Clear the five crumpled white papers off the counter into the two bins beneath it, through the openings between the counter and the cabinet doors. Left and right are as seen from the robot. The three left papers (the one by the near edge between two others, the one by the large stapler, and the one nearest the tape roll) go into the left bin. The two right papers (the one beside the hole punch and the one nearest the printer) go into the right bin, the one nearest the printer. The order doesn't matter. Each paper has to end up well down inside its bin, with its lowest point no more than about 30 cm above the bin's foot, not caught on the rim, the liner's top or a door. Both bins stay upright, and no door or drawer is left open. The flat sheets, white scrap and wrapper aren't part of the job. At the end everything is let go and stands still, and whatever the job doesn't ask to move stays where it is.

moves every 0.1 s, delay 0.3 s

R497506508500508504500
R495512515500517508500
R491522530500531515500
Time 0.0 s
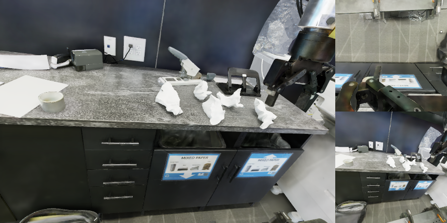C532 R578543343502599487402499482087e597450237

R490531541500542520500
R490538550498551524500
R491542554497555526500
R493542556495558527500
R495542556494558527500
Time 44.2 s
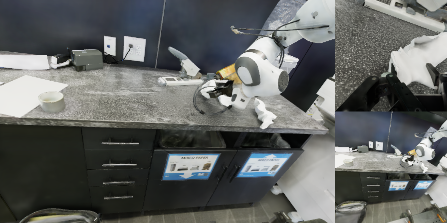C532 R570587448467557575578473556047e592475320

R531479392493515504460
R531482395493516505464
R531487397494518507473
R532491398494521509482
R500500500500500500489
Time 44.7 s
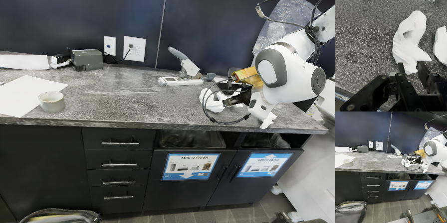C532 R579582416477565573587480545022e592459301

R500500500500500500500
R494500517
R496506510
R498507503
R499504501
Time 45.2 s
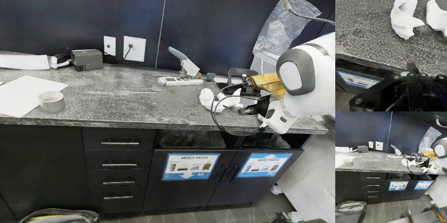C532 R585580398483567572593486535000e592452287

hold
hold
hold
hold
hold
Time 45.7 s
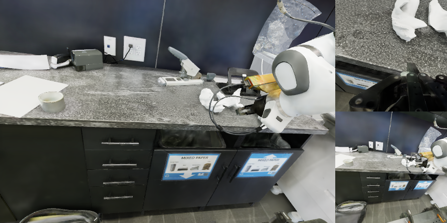C532 R584582400483568572592486536000e592453290

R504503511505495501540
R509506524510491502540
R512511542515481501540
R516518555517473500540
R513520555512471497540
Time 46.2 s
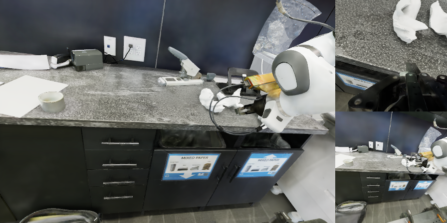C532 R584581402480566573591484539007e593453291

R509521551508472495540
R502518540503478494540
R497512532501482495540
R496507520500490497532
R498503512500495500523
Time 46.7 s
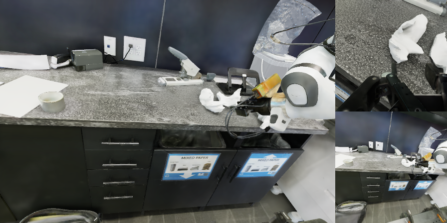C532 R588586419456555571569471566055e599460303

R499502505500499501514
R499501502499500502506
hold
hold
hold
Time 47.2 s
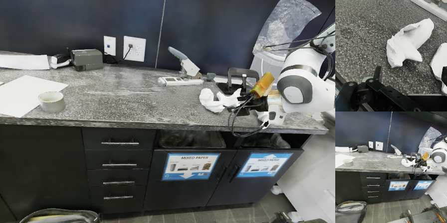C532 R588587424452557567561467572087e600464309

hold
R495506506
R491512512
R483519521
R479526528500502501500
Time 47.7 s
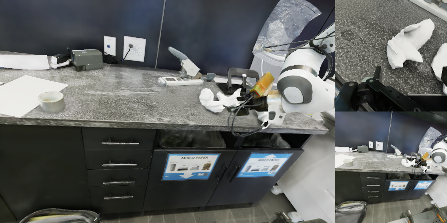C532 R587587425451556567562469572087e600465309

R479528532
R481528532
R487524528501503498500
R491519524501503497500
R496513518501503497500
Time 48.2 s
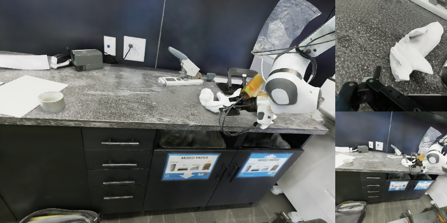C532 R580593431449555566562471573087e599470316

R499508513501502497500
R501505508501502497460
R502503506501503497460
R502502503501502497460
R502502502501502497460
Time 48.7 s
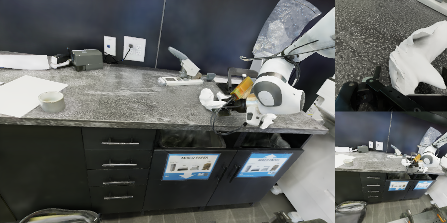C532 R576599438448555566562471573086e598476322

R502502502501502497460
R502501501501502497460
R501502501500502497460
R500502500500501498460
R501496499500501499460
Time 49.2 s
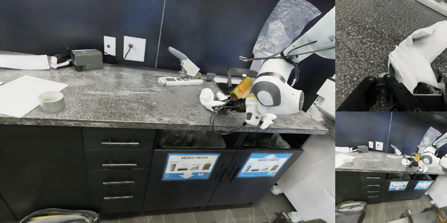C532 R576599439449555566563471572052e598477322

R502489498
R506479493
R509469488
R511464483
R513463477
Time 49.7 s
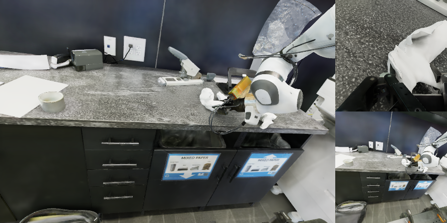C532 R577599439452556567563469571050e598476322

R510472477
R506480480
R502487483498499502490
R500491486498498502490
R500493488498498502490
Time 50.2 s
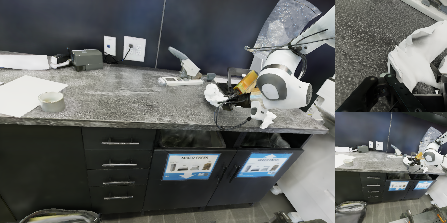C532 R580591437453556569563467570050e598472318

R500492489498498502490
R500491491499499503490
R500492494
R499494496
R499498498
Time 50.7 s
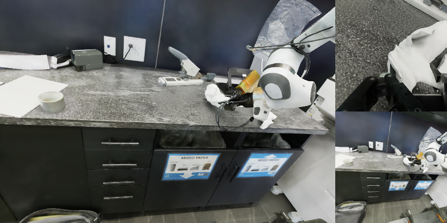C532 R580590435453557567563468571050e598470316

hold
R499501501
R500501502
R500501503
R500501503
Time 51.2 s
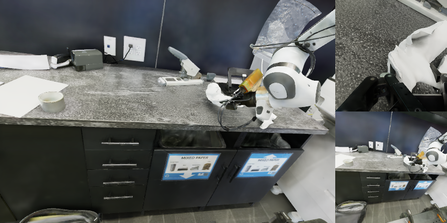C532 R580588433451556567563469571050e598468314

R500501503
R500501503
R500501503
R500501503
R500501503
R500502502
R500502502
R500503501
R500503501
R500502501
R500502501
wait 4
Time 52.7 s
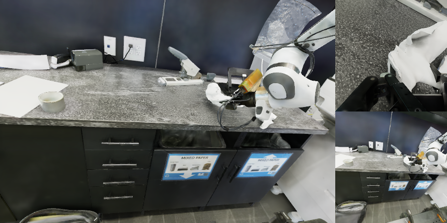C532 R580589434451555567563469571050e599468314

hold
R503500486498501500490
R506500472496502501490
R514497447493505501490
R521492425491509502490
R526485406490512503490
R528480395491514504490
R528481389491517506490
R526483387492518508490
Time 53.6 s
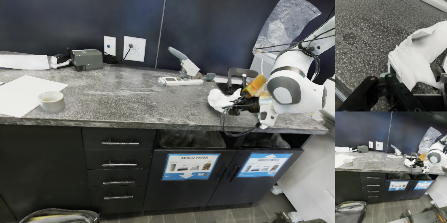C532 R583592423453559565566475571050e599465310

R522491391493520510490
R518498396494521513490
R510514411494521515490
R504528425493521517490
R493547455493517517490
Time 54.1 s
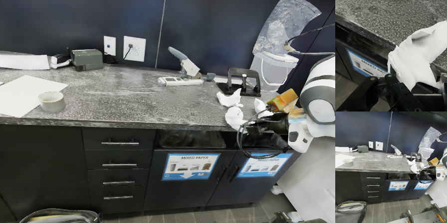C532 R594592384462565566582490556050e598453290

R485563481494513516490
R478572514498506511490
R475579537501501507490
R472577559505497502490
R467573572509495500490
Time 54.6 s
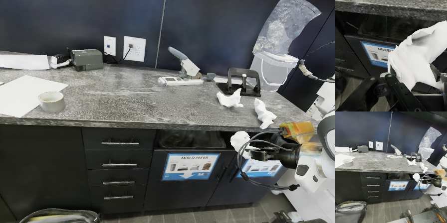C532 R592604367463563568591511540050e600454291

R464562580512495499490
R465553582515496498490e491572563
R468542582517498498490e489568552
R470535581519499498490
R475528574519500499490
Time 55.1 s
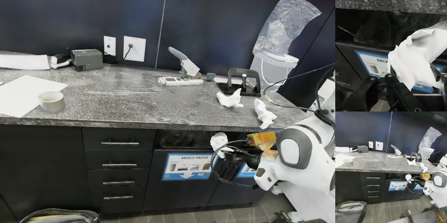C532 R581625388457554572589511545049e604475319

R479523568519502499490
R485518553515502499490
R489514541513503499490
R494509526508502499538
R498505516505502499538
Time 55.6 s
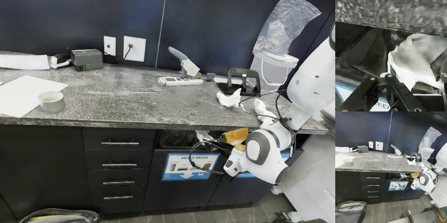C532 R569635417455534582588501548049e601496334

R500502509503502499538e508508502
R500500505502502499531e509503500
R501499503501502499522
R502500502501502499513
R503500501500502499505
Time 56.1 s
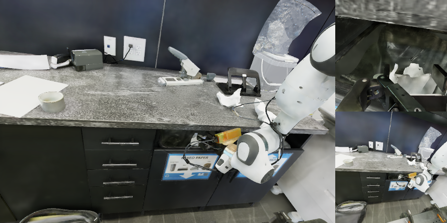C532 R567638424455529585588498548074e601504337

R503501500
R502501500
hold
hold
hold
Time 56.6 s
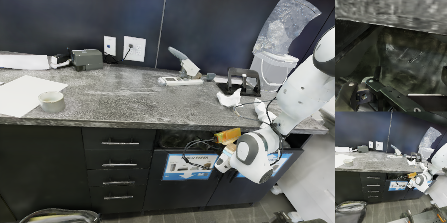C532 R567637424456528585588497547087e602505337

hold
hold
hold
hold
R512503491496502501500
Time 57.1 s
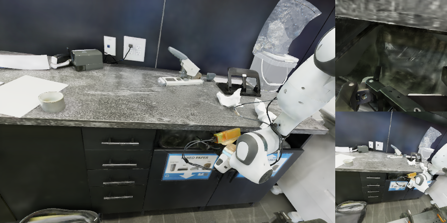C532 R568638424457529585589497546087e603504337

R523508482491505503500
R546500469485508502500
R564488459481511502500
R577466456480514501500
R581447455481515500500
R578432459485516500500
R574425462488517501500
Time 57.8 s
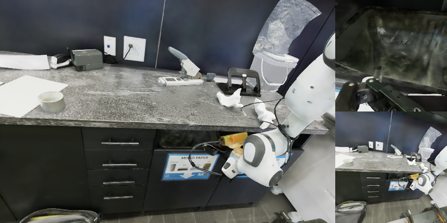C532 R583642416465543583593503537087e607498333

R569420468493517501500
R566419474496516500500
R561418483500514499500
R557418491502512498500
R548425496504510498500
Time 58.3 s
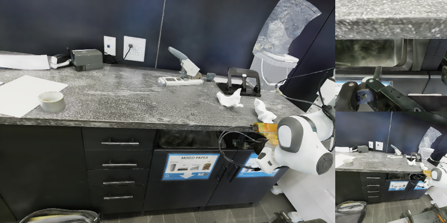C532 R611623407482557581598505518087e610477320

R541432499504508498500
R530446499504505499500
R522458499503503500500
R511474497
R504485496
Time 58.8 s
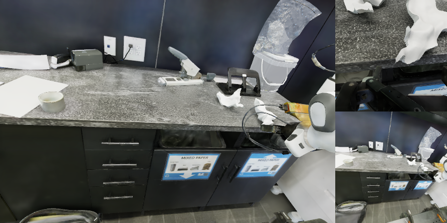C532 R634595406499555583600498502087e609462304

R500492496
R499494496
R499494497
R499494497
R499494498
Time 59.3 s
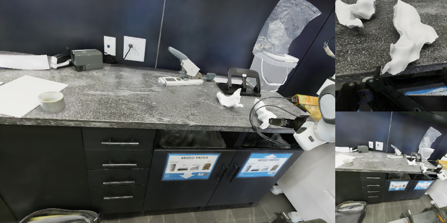C532 R637590406501554584600498501087e608459300

R499495499
R498497500
R498499501
R498500502
R499501502
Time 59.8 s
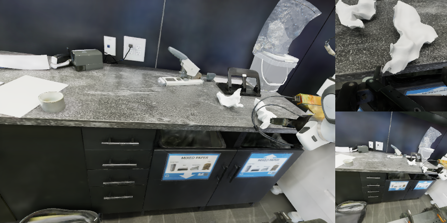C532 R637588405500554584600499501087e607459298

R499501502
R500501502
R500502501
R500502501
R500502501
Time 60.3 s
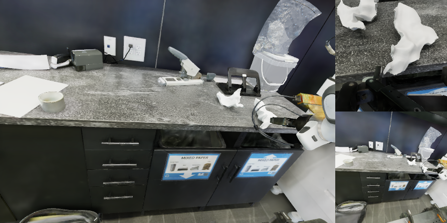C532 R636588405499553584600499501087e607458298

R500502501
R500502501
R501502501
R501502501
R501502501
R501502501
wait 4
R501504511
R502509519
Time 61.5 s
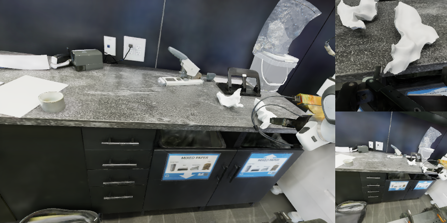C532 R636589405499554584600500501087e607459299

R502517531
R502524540500499500500
R502528542
R501530542
R501526535
R501521529
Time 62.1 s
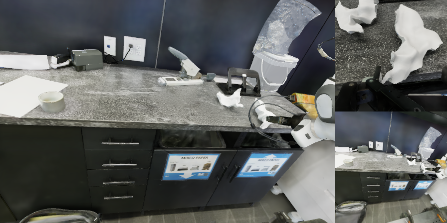C532 R636591413498553585600499503087e608462304

R502514520
R503509513499503500500
R503505508499503500460
R502503504499503500460
R502501502499503500460
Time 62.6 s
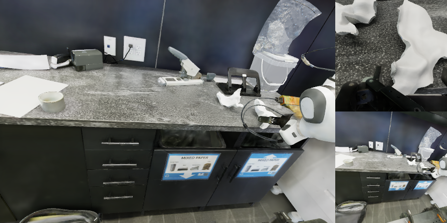C532 R636599424496552585600499505087e611471314

R501501501499503500460
R501501500498503500460
R501501500498502500460
R500502499498502500460
R499502499499501500460
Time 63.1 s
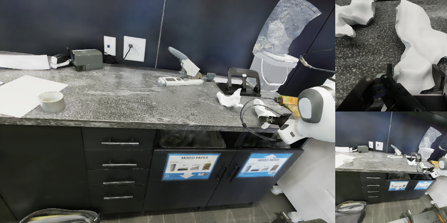C532 R637600426497552585600500504057e611472315

R499496498499501500460
R499490497499500499460
R499479491
R499469485
R499464480
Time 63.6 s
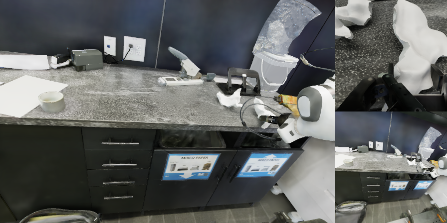C532 R637600426499553585600500502055e611472315

R498463475
R497471477
R497479481
R498486486
R499490489
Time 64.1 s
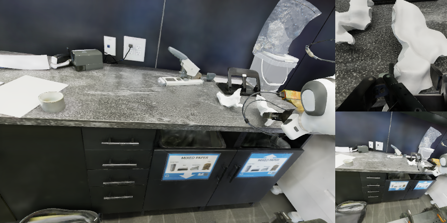C532 R637593424501554584600498501053e609468311

R500492492
R499493496
R498495499
R498497502
R498500503
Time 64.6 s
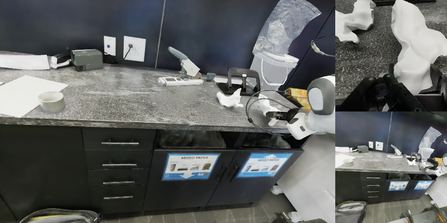C532 R637589419500555584600498501053e608464307

R500501503
R501502502
R501502502
R501502501
R501503501
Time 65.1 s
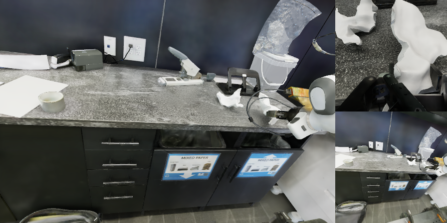C532 R637588419499553585600499502053e608463306

R501503501
R501503501
R501503501
R501502501
R501502501
R501501502
R501500502
R501500502
R501500502
